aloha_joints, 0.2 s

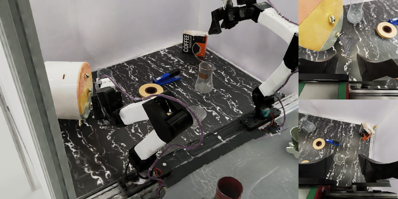R joints -5 66 73 -36 -13 -8, 339 -300 312, 87 15 -47, 18 -98 3, 89. L joints 10 58 18 15 24 10, 308 296 109, 89 -25 -39, -27 -96 2, 62. Camera -616 690 938, 66 -43 -62, -54 -84 0
[0.181, 1.020, 0.321, 0.255, 0.425, 0.171, 0.70, -0.082, 1.144, 1.274, -0.633, -0.231, -0.143, 1.00]

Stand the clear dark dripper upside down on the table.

[0.224, 1.119, 0.226, 0.517, 0.519, 0.194, 0.68, -0.082, 1.144, 1.274, -0.633, -0.231, -0.143, 1.00]
